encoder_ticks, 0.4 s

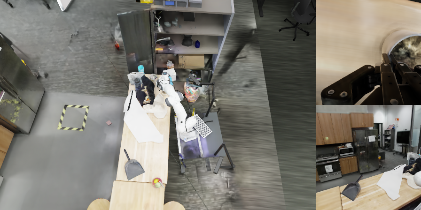R joints -60 47 -21 -84 21 124 -88, 166 -679 60, 0 7 -100, 0 100 7, 5. Camera 425 956 2787, -5 -46 -89, -99 11 -1
1360,2582,1814,1090,2286,3461,1045,5

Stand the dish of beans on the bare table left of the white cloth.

1383,2500,1781,1091,2261,3374,1062,0
